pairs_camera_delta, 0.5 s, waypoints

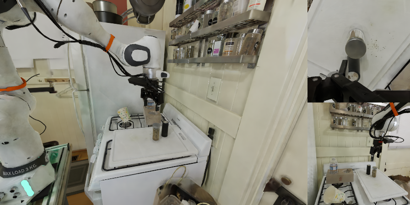R -13 33 650, -1 93 36, -71 -26 66, 87. Camera 470, 5 -95 -32

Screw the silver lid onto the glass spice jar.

position x=+31 y=+54 z=+3 rotation rx=-1.8 ry=-1.9 rz=+0.6
